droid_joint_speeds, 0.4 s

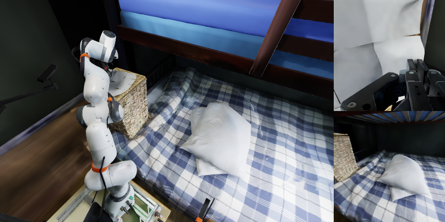R joints 52 25 -15 -58 33 101 28, 479 583 628, -7 55 -83, -15 82 56, 9. Camera -107 -417 1258, 58 38 -72, 56 -83 0

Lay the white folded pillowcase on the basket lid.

[0.00, -0.03, 0.00, -0.05, 0.01, 0.03, -0.01, 0.50]
